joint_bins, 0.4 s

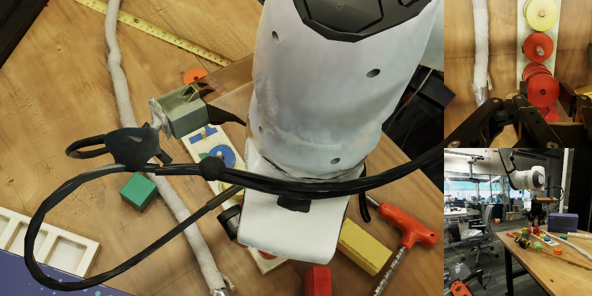R joints 3 23 12 -110 -5 132 -55, 608 147 74, 0 0 -100, -95 32 0, 36. Camera 777 203 560, -36 -29 -88, -66 75 2

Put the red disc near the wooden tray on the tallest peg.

128 130 128 127 127 131 128 55
